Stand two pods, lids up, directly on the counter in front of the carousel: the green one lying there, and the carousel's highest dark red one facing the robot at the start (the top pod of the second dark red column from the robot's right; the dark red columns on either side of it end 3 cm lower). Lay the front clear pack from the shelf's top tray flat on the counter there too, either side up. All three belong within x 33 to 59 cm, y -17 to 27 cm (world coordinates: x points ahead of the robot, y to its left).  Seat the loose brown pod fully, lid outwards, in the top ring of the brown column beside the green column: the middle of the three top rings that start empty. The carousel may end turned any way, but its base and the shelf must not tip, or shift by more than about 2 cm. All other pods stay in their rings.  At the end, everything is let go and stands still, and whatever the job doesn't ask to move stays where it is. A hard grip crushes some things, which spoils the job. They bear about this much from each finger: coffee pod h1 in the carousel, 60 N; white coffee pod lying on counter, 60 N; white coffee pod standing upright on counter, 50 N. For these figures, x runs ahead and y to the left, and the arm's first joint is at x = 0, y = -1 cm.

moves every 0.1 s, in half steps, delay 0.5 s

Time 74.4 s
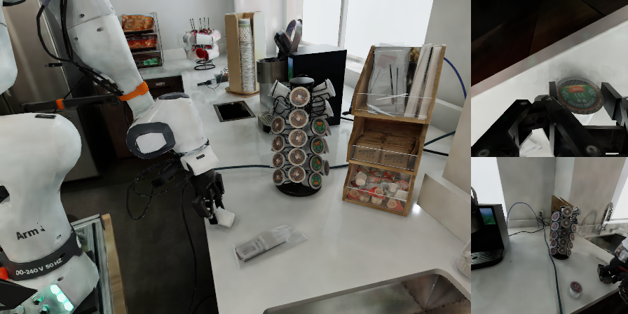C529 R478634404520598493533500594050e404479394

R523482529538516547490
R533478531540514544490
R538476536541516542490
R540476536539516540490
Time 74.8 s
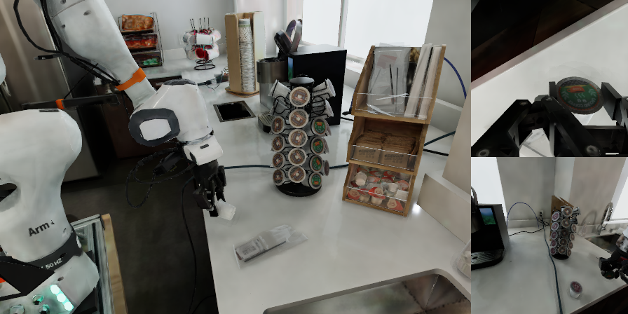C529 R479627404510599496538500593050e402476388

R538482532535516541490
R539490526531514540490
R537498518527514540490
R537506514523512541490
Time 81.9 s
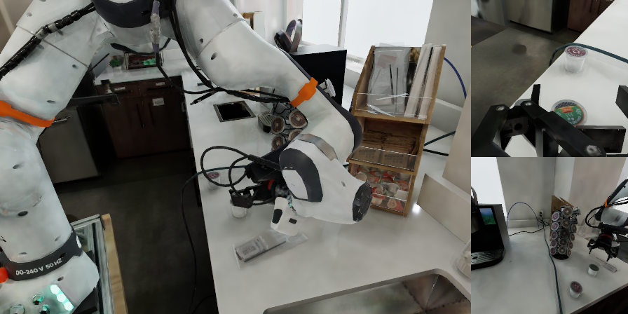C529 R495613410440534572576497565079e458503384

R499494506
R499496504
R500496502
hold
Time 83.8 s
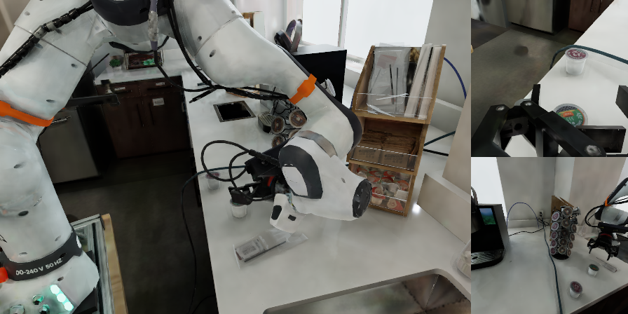C529 R495611411439534572576500565079e457503384

done
